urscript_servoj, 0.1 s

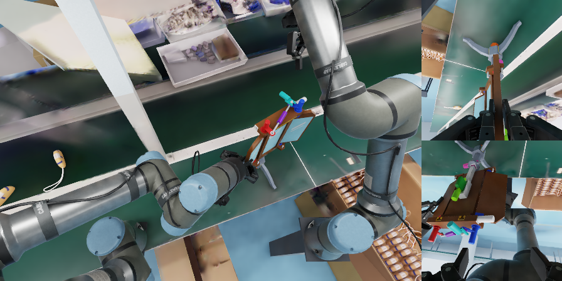R joints -64 -123 -24 -171 104 1, 421 -254 493, -74 -11 -66, 26 -95 -14, 88. L joints -144 -73 -131 -20 99 172, 212 -69 304, 53 -47 -71, 67 74 1, 15. Camera -80 39 1008, 46 1 -89, -1 -100 -2
servoj([-1.1143, -2.1494, -0.4227, -2.9868, 1.8218, 0.0120]) # right
rq_move(0) # right
servoj([-2.5208, -1.2814, -2.2866, -0.3476, 1.7219, 2.9980]) # left
rq_move(212) # left

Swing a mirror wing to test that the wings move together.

servoj([-2.4361, -1.2426, -2.3108, -0.3510, 1.5874, 3.1289]) # left
rq_move(213) # left
